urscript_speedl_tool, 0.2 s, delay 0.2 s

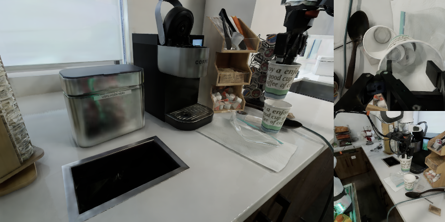R 364 88 540, -2 100 2, -83 -1 -56, 55. Camera 334, 1 42 91, 100 -3 0

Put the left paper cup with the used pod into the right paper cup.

speedl(in_tool([-0.003, -0.002, 0.001, 0.00, 0.01, -0.01]), a=5)
rq_move(95)
